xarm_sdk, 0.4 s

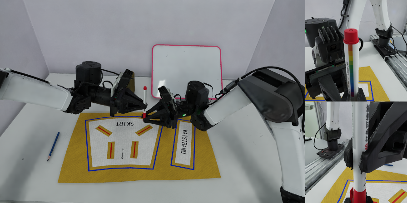R 280 -5 158, -30 96 0, 96 29 0, 14. L 282 11 214, -23 -97 -10, -97 23 0, 9. Camera -178 16 620, 76 -6 -65, -5 -100 4
right.set_servo_cartesian([280.1, -4.7, 158.5, -105.7, -89.8, 32.9])
right.set_gripper_position(121)
left.set_servo_cartesian([281.7, 10.6, 214.4, 178.2, -84.4, -101.3])
left.set_gripper_position(78)

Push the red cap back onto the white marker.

right.set_servo_cartesian([280.2, -4.9, 206.3, 71.6, -80.5, -144.5])
right.set_gripper_position(0)
left.set_servo_cartesian([278.6, 16.0, 185.4, 153.7, -81.8, -76.2])
left.set_gripper_position(0)
